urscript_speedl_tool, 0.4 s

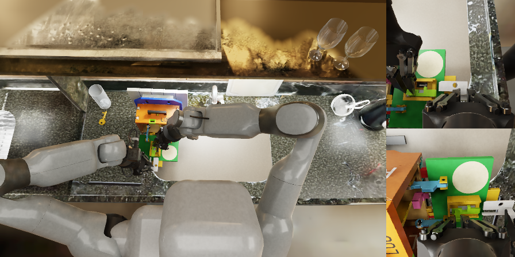R -151 1077 307, -51 86 0, -4 -2 -100, 12. L -154 1082 205, 37 93 -1, -4 0 -100, 14. Camera 1217, 1 94 33, 100 -1 0

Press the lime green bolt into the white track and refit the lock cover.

speedl(in_tool([0.006, 0.000, 0.006, 0.00, 0.00, 0.00]), a=5) # right
rq_move(255) # right
speedl(in_tool([0.000, 0.000, 0.000, 0.00, 0.00, 0.00]), a=5) # left
rq_move(255) # left
